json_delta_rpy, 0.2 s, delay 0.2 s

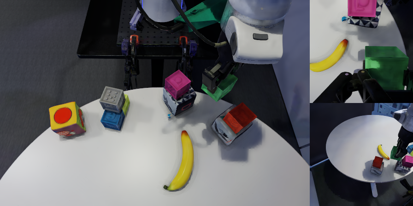R 408 133 205, 3 0 -100, -65 76 -2, 49. Camera 673 -19 615, -45 -1 -89, -2 100 0

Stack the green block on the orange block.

{"arm": {"position": {"x": 8.5, "y": 14.0, "z": -1.7}, "rotation": {"roll": -0.1, "pitch": 0.1, "yaw": -0.9}, "grip": 0.10}}
